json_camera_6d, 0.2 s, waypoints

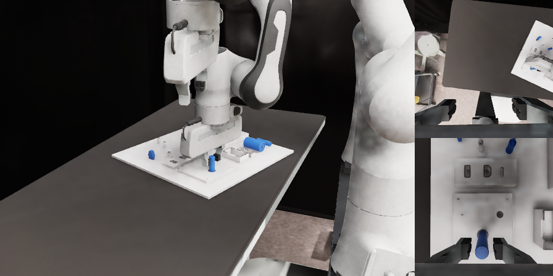R 12 55 1177, 0 93 37, 67 -27 69, 31. L -25 -83 797, -1 93 36, 27 -35 90, 78. Camera 530, 0 -93 -37
{"right": {"position": [0.012, 0.055, 1.177], "rotation": [-0.742, -0.249, 0.623, 0.671, -0.273, 0.689], "gripper": 0.031}, "left": {"position": [-0.025, -0.083, 0.797], "rotation": [-0.963, -0.103, 0.249, 0.270, -0.345, 0.899], "gripper": 0.078}}

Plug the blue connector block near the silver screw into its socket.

{"right": {"position": [0.012, 0.051, 1.176], "rotation": [-0.742, -0.244, 0.625, 0.671, -0.277, 0.688], "gripper": 0.031}, "left": {"position": [-0.025, -0.083, 0.797], "rotation": [-0.963, -0.103, 0.249, 0.270, -0.345, 0.899], "gripper": 0.078}}
